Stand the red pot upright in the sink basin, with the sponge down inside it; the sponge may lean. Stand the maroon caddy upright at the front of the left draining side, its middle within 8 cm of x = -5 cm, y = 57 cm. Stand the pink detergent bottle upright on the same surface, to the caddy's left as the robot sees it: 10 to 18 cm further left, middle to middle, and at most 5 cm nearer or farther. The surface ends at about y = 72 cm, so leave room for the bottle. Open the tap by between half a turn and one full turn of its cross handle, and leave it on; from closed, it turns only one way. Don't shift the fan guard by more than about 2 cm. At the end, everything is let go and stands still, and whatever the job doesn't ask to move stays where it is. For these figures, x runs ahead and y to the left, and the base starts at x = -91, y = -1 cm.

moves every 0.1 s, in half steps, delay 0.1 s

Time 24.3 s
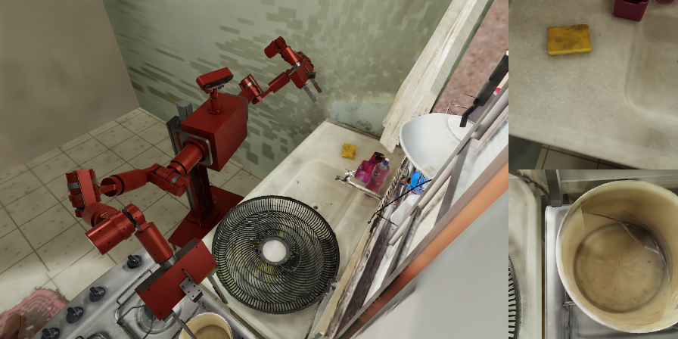C545 R476675293544581461434500425094e390641357 L580667544561574471458500409094e572650600 E474529

R505504494 L483512502
L490506500
hold
hold
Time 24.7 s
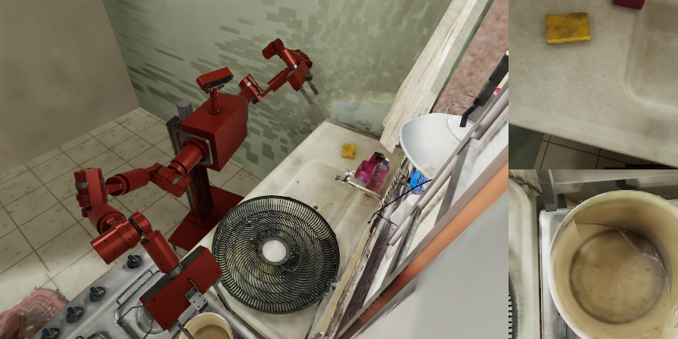C545 R478676292542582461433499426094e394640356 L577669544561574473459500409094e570649603 E474529

hold
R509516508500500500460
R518534515500500500460
R522546518500500500466
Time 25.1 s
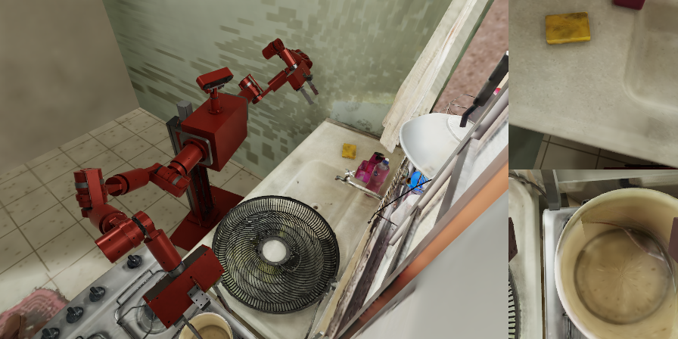C545 R480679294543582461433500425060e394641356 L577669544561574473459500409094e570649603 E474529

R523550519500500500485
R519554518500500500493
R514554514
R508548506
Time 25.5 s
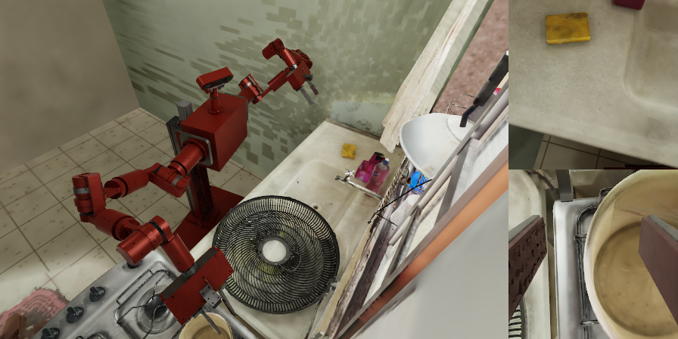C545 R484688298543581461433500425047e392643354 L577669544561574473459500409094e570649603 E474529

R502542501
R500534500
R500530500
R500516500
